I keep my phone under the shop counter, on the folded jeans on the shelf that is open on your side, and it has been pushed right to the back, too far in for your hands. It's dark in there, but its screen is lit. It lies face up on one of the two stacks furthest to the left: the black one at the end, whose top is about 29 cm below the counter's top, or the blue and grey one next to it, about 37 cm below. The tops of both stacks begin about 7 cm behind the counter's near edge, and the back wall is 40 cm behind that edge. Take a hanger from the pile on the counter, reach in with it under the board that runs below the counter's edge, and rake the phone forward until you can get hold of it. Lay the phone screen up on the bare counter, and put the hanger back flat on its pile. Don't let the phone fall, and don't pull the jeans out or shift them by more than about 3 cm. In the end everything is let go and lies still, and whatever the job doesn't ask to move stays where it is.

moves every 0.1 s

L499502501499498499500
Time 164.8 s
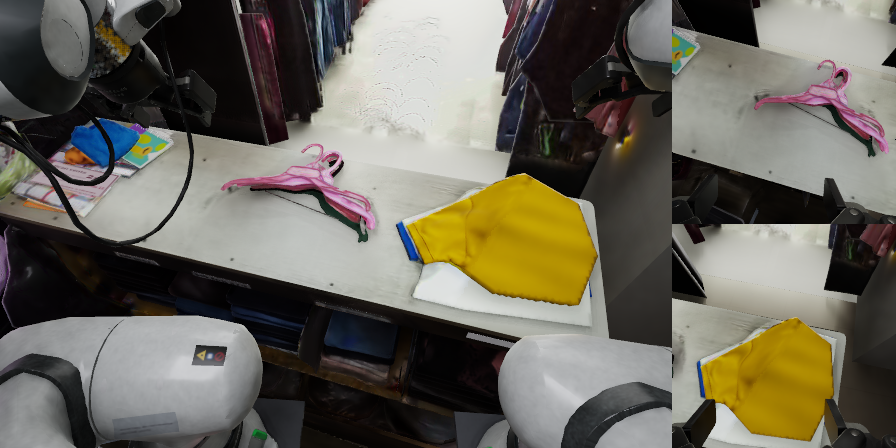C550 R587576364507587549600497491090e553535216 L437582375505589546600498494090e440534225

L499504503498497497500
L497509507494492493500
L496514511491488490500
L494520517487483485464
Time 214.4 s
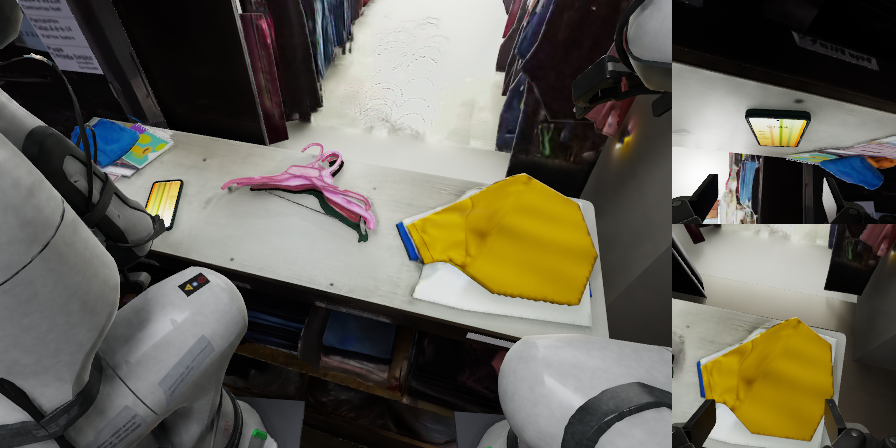C550 R587576364507587549600497491090e553535216 L384653393492550586400500491089e424512306

L499502502
L499501502
hold
hold
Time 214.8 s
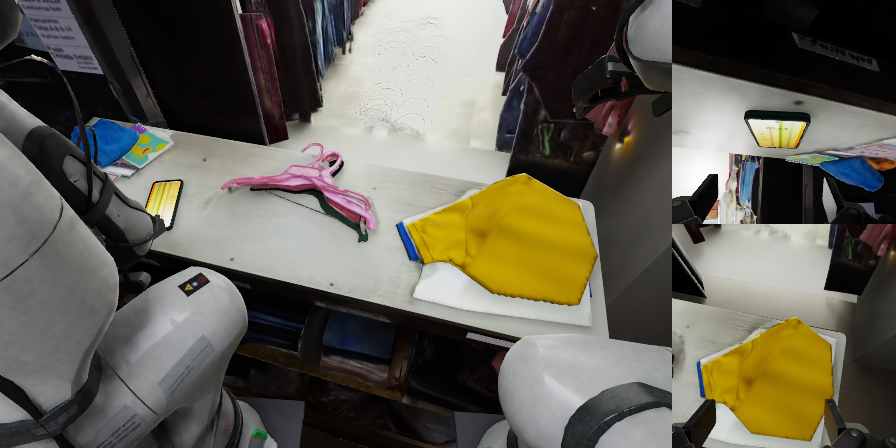C550 R587576364507587549600497491090e553535216 L384654393492550586400500491089e424513307

hold
hold
hold
hold
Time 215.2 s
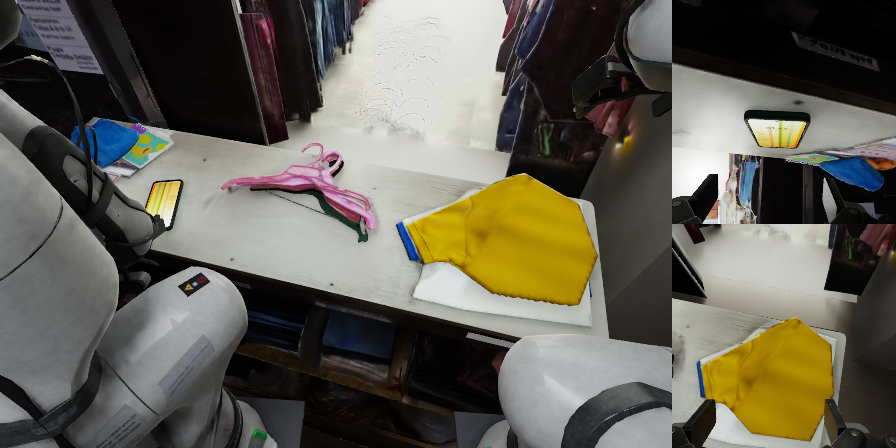C550 R587576364507587549600497491090e553535216 L383654393492550586400500491089e424513307

done
